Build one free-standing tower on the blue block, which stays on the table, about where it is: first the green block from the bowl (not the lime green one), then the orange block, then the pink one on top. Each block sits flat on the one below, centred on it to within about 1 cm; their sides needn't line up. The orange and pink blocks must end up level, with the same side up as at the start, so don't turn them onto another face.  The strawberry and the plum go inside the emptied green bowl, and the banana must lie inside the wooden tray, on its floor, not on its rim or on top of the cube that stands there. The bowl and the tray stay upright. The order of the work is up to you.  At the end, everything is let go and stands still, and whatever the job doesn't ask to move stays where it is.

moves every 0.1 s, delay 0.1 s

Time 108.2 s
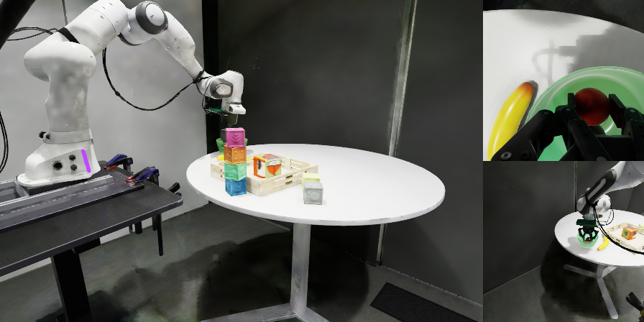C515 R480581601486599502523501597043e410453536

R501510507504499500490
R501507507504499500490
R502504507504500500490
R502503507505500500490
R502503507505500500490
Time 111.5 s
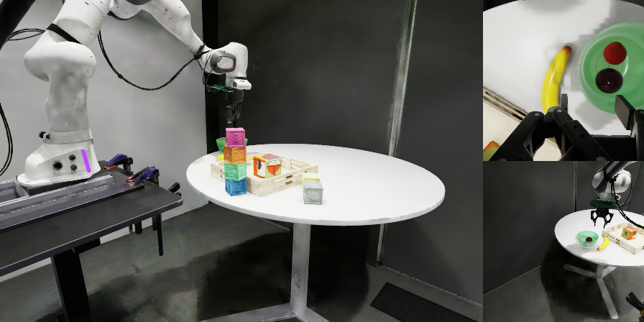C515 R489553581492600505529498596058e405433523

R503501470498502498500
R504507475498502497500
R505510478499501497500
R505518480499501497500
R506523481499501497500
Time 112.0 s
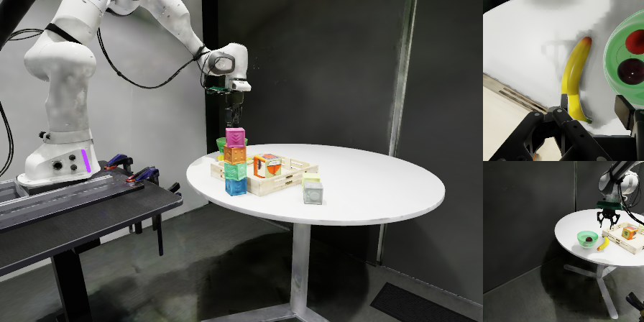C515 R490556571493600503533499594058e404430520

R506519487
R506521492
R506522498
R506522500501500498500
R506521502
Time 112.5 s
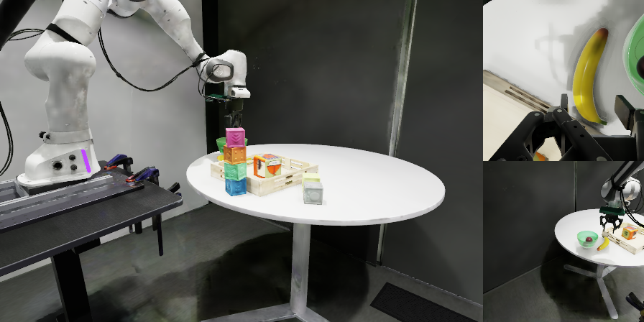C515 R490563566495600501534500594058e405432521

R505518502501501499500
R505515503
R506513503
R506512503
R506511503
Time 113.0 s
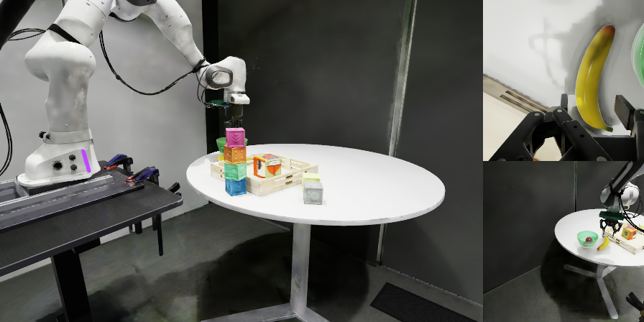C515 R490569565496600501535501594058e407434523

R506511504
R506508504
R506505505
R507503505
R507502505
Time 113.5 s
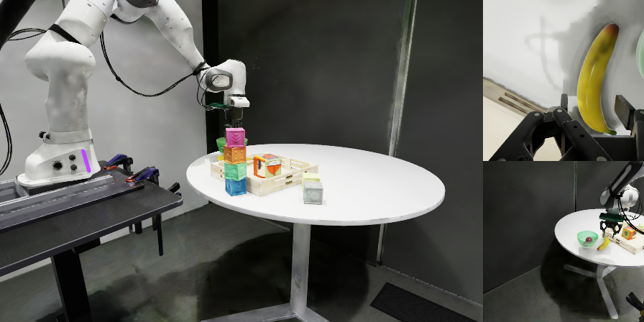C515 R490572565496600501535501594058e407435524

R507502505
R506502505
R506502505
R505502504
R504501503
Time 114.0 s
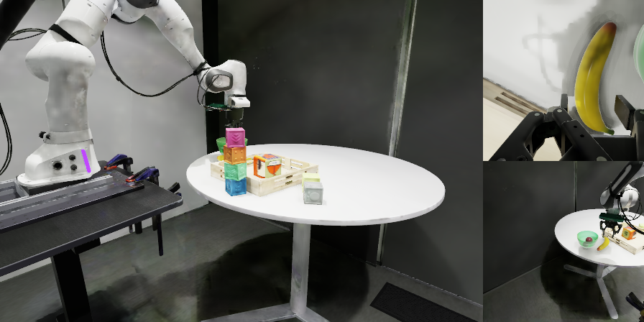C515 R491572565496600502535500594058e408436523

R502501502
hold
hold
hold
hold
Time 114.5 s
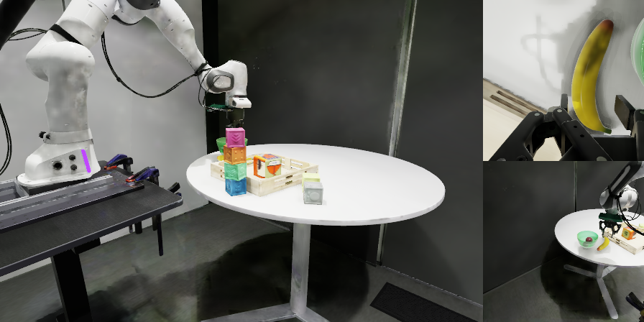C515 R492572566496600502535499594058e409437524

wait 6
R499508499500502500505
R500517500500503500505
R500529500500504500500
R502537500500505500500
R503537501500504500500
R504533501
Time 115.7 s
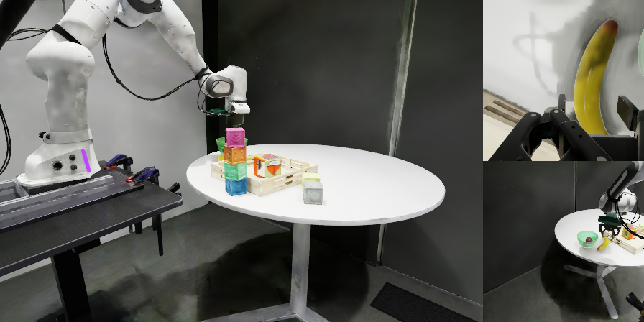C515 R491579566495600503538499593063e410439525

R505525502
R505519503
R505513504
R504510503
R504508503
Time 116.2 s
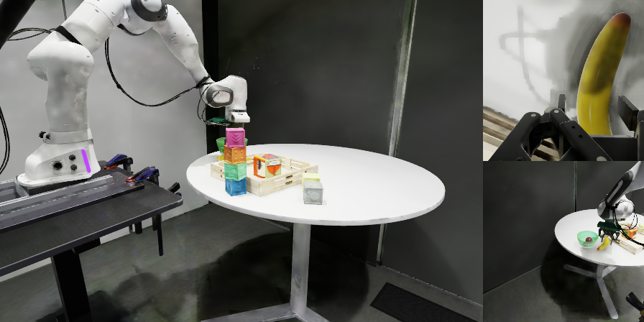C515 R491587566495600502540500592063e413445528

R504507502
R504506502501500499460
R504505502501500499460
R503504502501499499460
R503503501500499499460
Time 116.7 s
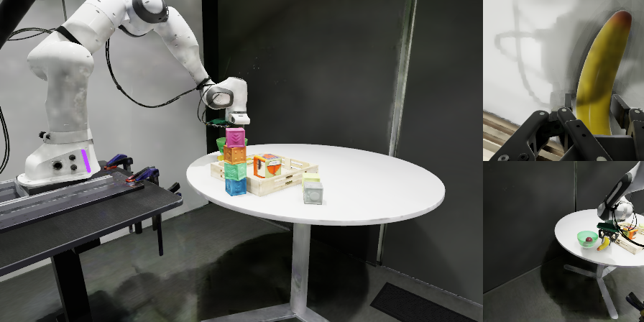C515 R491588566495600503540499592045e414446528

R503502501500499499460
R502503501500500500466
R502503500500500500466
R501503500500500500466
R501503500
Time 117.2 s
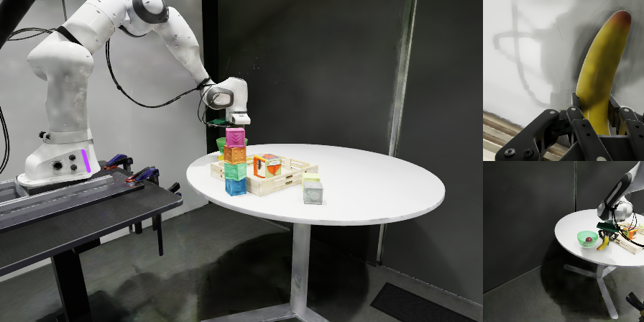C515 R492588566496600503540499592034e414446528

R500503499
R500503499
R499503499
R499495499
R499487499
R498480498
R497473497500501500490
R492468494500503500490
R487465491499504500490
R474462482499508501490
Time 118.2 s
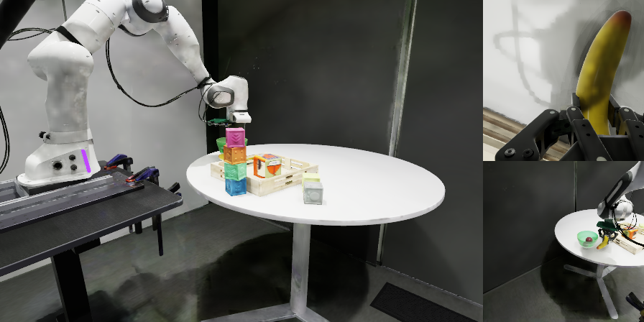C515 R493586567497600504540498592034e413444527

R463460475498511501490
R457461472499512501490
R453462469499514501490
R451464466500516501490
R449465463500517501490
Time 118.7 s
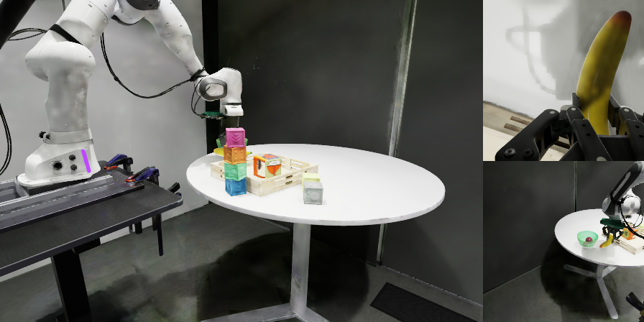C515 R486579560497600503550499587034e407435524

R457470470500514501490
R456472469501515501490
R456473467501517500490
R454474463501519500490
R461477471501515501490
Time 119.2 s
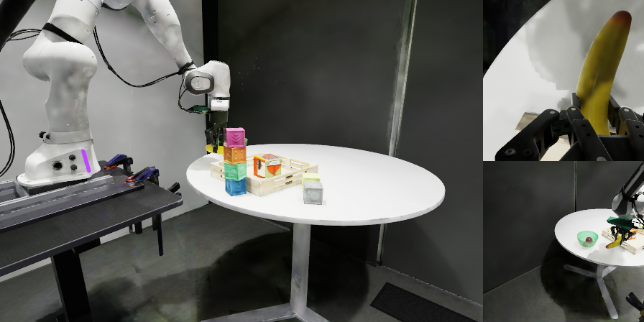C515 R475573550498600503564499577034e400426517

R462477469501515501490
R464478465502517501490
R464479462501518501490
R468480459502518501490
R472481460502518501490
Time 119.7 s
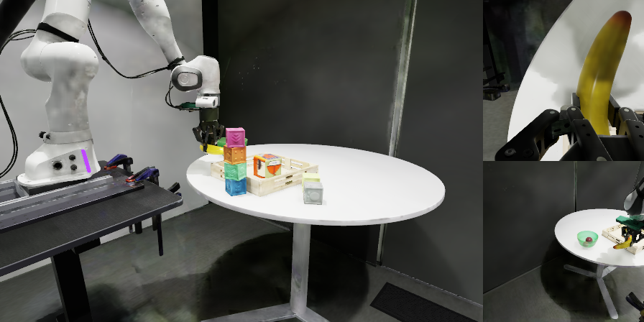C515 R467569537499600503577499563034e394419509

R479484465503516501490
R485486470503514501490
R494489475502514501490
R502492476502514502490
R515494477502516502490
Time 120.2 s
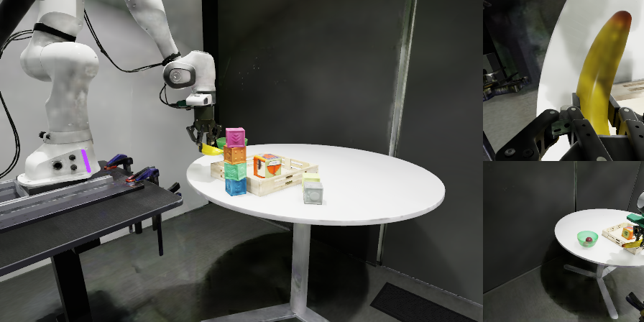C515 R466567524500600503587498549034e393415502

R525497478502518502490
R528498482502517502490
R533501487501517502490
R536503491501516503490
R538505494501516503490
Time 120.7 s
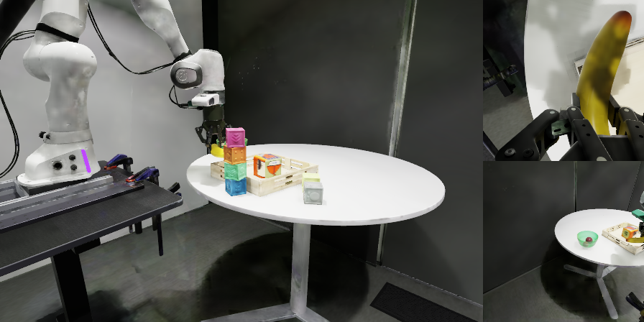C515 R477566516503600504595496532034e397417503

R530504498501513504490
R527504500501511504490
R522503503501510504490
R520502504502509503490
R516501504502508503490
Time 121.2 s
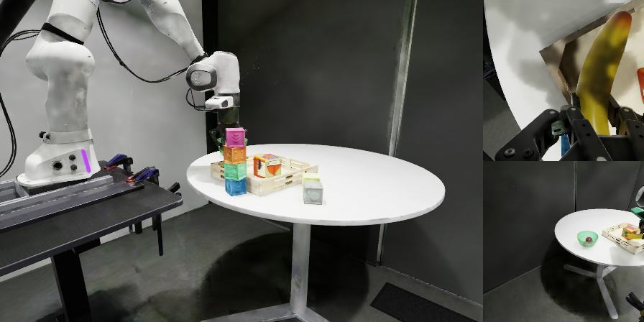C515 R490568513503600503598497520034e404423508

R512500504502507503490
R509498505502506503490
R507497505502506503490
R506496505502505503490
R505496505502505503490
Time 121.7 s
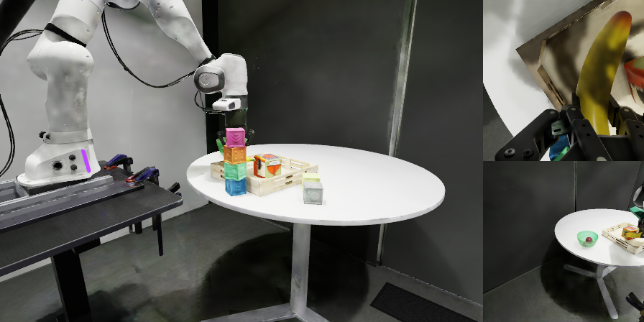C515 R496570512503600503599497516034e408427511

R505496505503505503490
R502496505503505503490
R499496505503504503490
R497495505502504503490
R495494506502504503490
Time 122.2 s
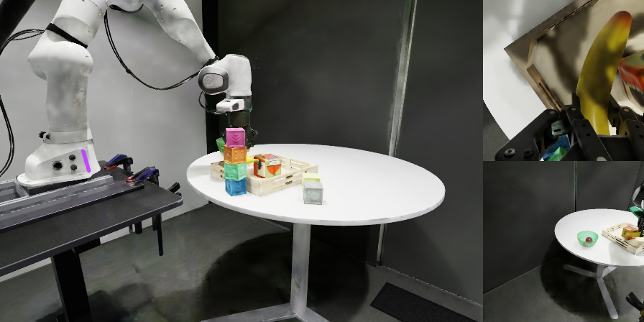C515 R499571512503600503599497514034e410428511

R494494506502503503490
R494493506503503503490
R495493505502502502490
R496494503
R497494502
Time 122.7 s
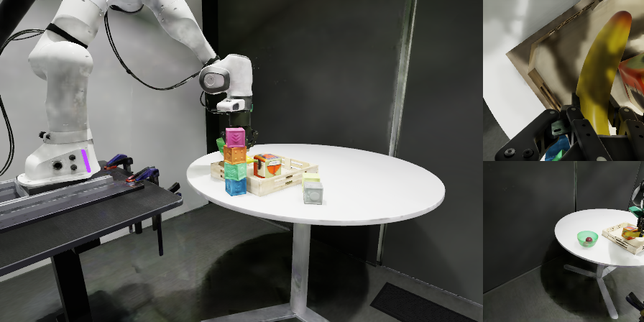C515 R499570513501600504599499512034e410428512

R497495501
R497496499
R497498498
R497500497
R497501497
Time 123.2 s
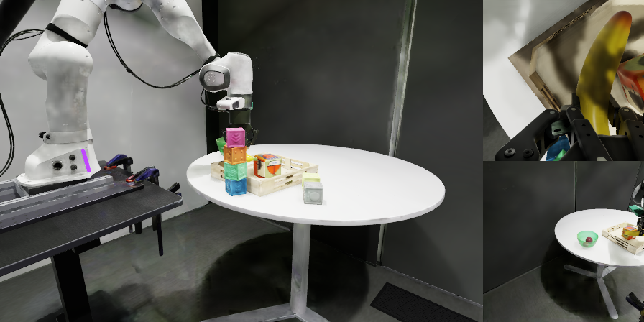C515 R499569514500600505599499511034e409427511

R498501498
hold
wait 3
R501514500
R501526500
R502532500
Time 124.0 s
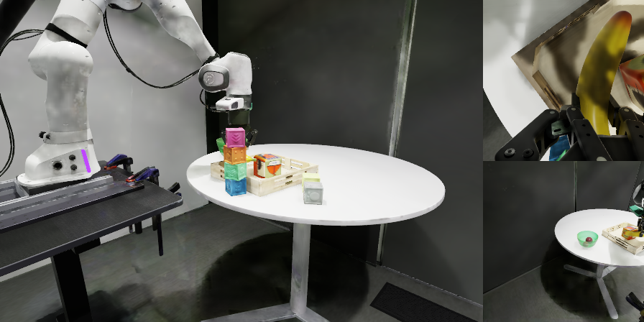C515 R498569514500600505599500511034e410428511

R504537499
R506536499
R508533499
R510526500
R512523501
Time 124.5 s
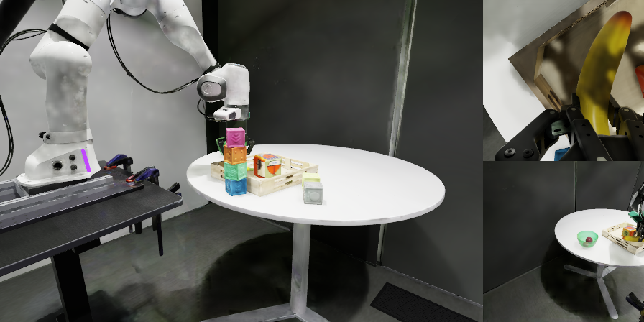C515 R495578513499600504599500511034e413431513

R512520502
R511520502
R510519502
R510520502
R510520502
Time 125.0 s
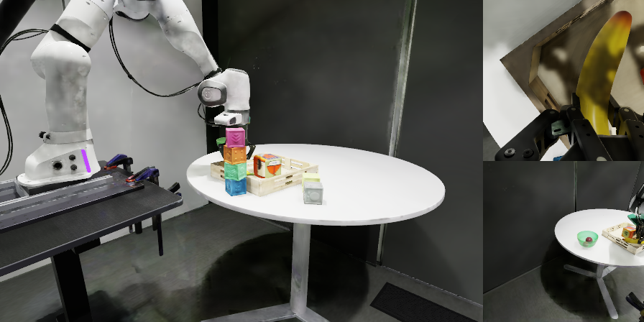C515 R496582513499600504599500511034e415434514

R510519502
R510516502
R510513502
R509511502
R509510502
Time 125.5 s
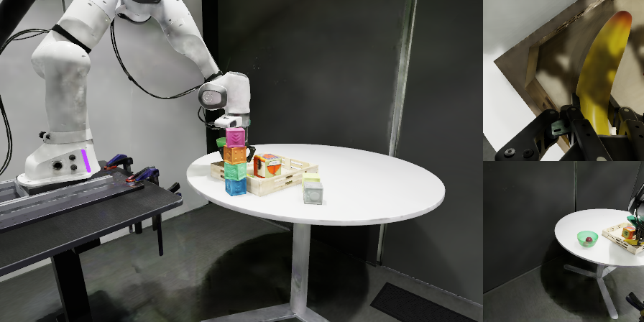C515 R496585513499600504599500511034e417436515

R507510501
R505508500
R503504500
hold
hold
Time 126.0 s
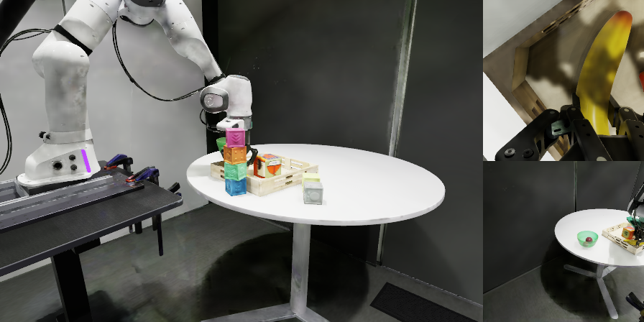C515 R499587514500600505599499511034e419438515

hold
hold
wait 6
R498500500500501500516
R498500500500501500516
R498500500500501500516
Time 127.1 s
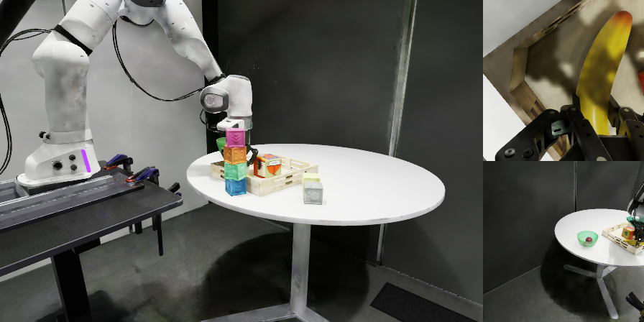C515 R499587514501600505599499511037e419438515

R499500499500501500510
R500498499
R501496499
R501487499
R501478499
R500460500
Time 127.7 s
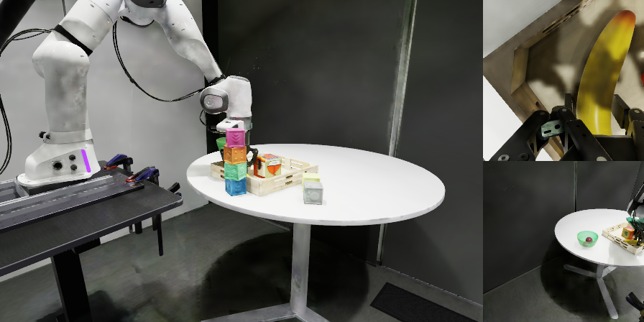C515 R499588514501600505599499511050e418438515

R498445500
R493430502501500502538
R490421502501500503538
R487440502501500503536
R486461501502501503526
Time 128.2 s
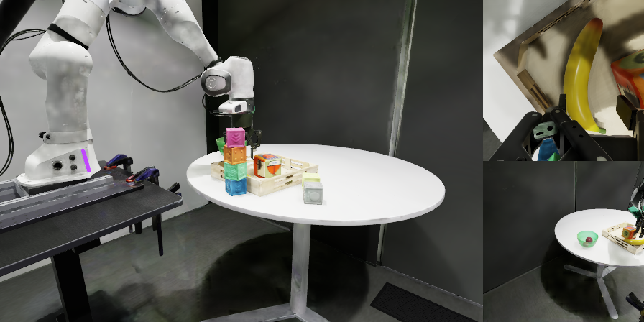C515 R502569514503600504599496512066e411430512

R485483499501501503517
R487495496499501503507
R490498496498500503500
R493497497498500503500
R495496499
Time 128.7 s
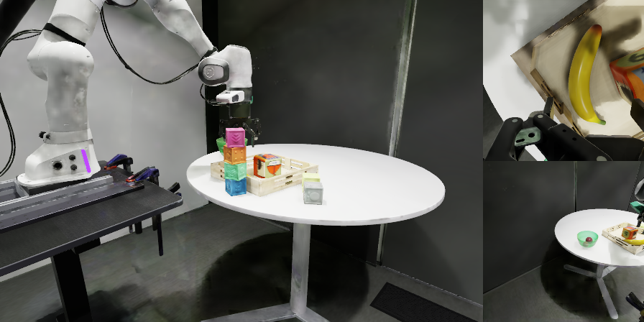C515 R499563514502600505599497511088e407424509

R498495500
R499496500
R500497500
R501498500
hold
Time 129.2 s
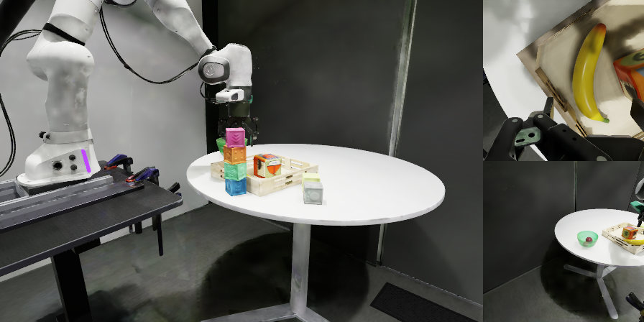C515 R498562514500600505599499511088e406424508

hold
hold
hold
hold
hold
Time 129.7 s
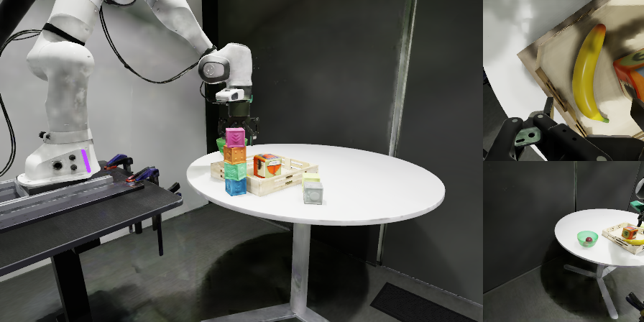C515 R498562514500600505599499511088e406424508

hold
hold
hold
hold
hold
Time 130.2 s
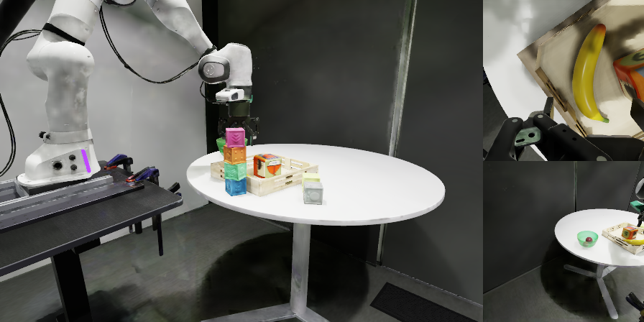C515 R498562514500600505599499511088e406424508

hold
hold
hold
hold
hold
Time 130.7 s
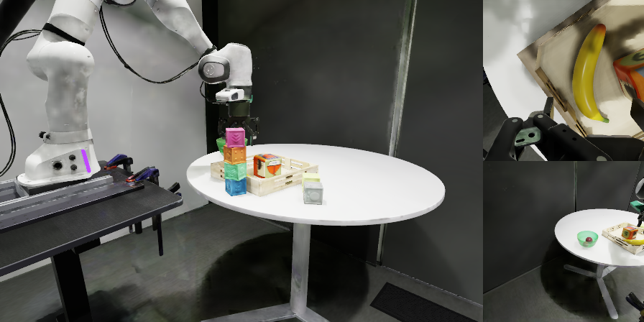C515 R498562514500600505599499511088e406424508

done
